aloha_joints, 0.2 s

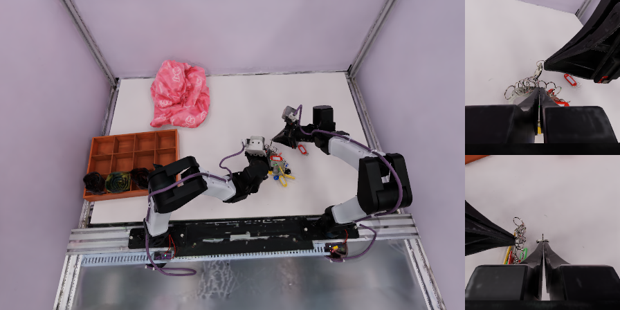R joints 7 85 43 0 -55 -35, 324 -137 113, 33 86 -38, 93 -36 -2, 3. L joints -68 111 50 49 -46 -29, 278 -101 107, 92 -37 -14, -30 -88 36, 2. Camera -177 47 947, 47 -2 -89, -5 -100 0
[-1.192, 1.931, 0.867, 0.861, -0.797, -0.513, 0.02, 0.120, 1.488, 0.755, -0.002, -0.954, -0.612, 0.04]

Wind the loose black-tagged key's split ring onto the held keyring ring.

[-1.192, 1.931, 0.867, 0.861, -0.797, -0.513, 0.00, 0.134, 1.474, 0.731, 0.059, -0.973, -0.579, 0.00]
